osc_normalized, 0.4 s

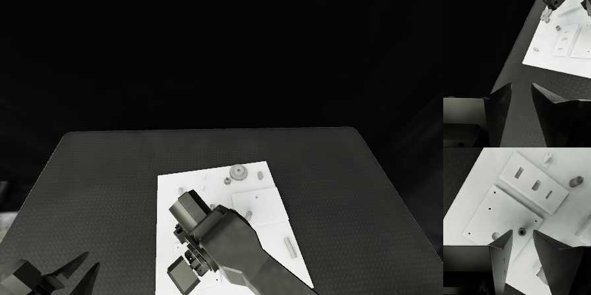R 338 37 62, 16 14 -98, 64 -76 0, 28. L 303 247 187, 87 -20 -45, -49 -42 -76, 27. Camera 232 25 602, 61 -6 -79, -7 -100 3

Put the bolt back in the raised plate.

[0.008, -0.005, -0.017, 0.000, 0.000, 0.000, 0.36, 0.000, 0.000, 0.000, 0.000, 0.000, 0.000, 0.38]
